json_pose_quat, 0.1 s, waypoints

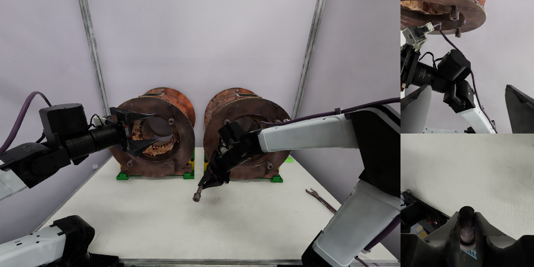R 223 -11 130, 27 63 -73, -2 -75 -66, 13. L 196 145 335, 82 -57 0, 0 1 100, 73. Camera -238 -42 500, 93 8 -37, 9 -100 0
{"right": {"position": [0.223, -0.011, 0.130], "rotation": [0.345, -0.929, 0.057, -0.122], "gripper": 0.013}, "left": {"position": [0.196, 0.145, 0.335], "rotation": [0.627, 0.624, 0.331, 0.328], "gripper": 0.073}}

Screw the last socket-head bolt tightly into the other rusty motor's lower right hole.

{"right": {"position": [0.244, -0.019, 0.220], "rotation": [0.488, -0.850, 0.160, -0.117], "gripper": 0.000}, "left": {"position": [0.199, 0.115, 0.315], "rotation": [0.636, 0.595, 0.360, 0.335], "gripper": 0.074}}
